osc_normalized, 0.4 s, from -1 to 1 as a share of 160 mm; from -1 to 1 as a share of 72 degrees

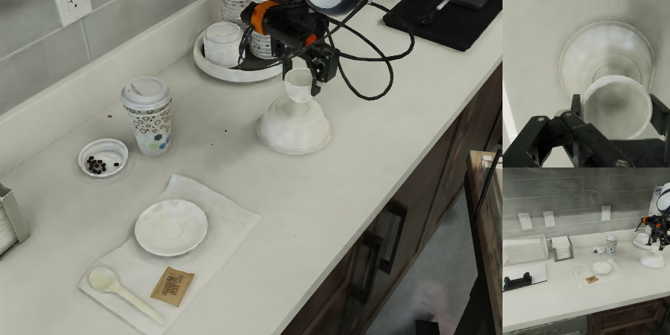R 458 -217 116, -1 0 -100, 83 -55 -1, 63. Camera 407 663 754, 12 -70 -70, -99 -16 0

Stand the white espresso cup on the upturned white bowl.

[0.003, 0.000, -0.067, 0.000, 0.000, 0.000, -0.19]
